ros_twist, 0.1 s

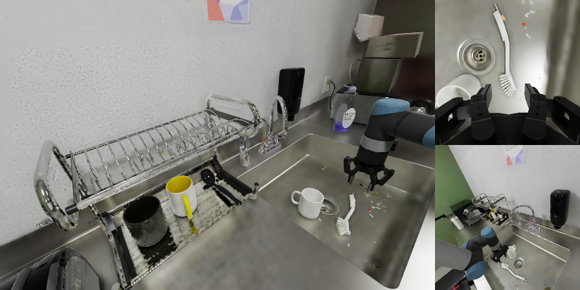R 474 -16 31, -1 0 -100, -100 -6 1, 46. Camera 368 664 510, 73 -49 -48, -60 -80 -10

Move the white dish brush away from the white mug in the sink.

finished: true
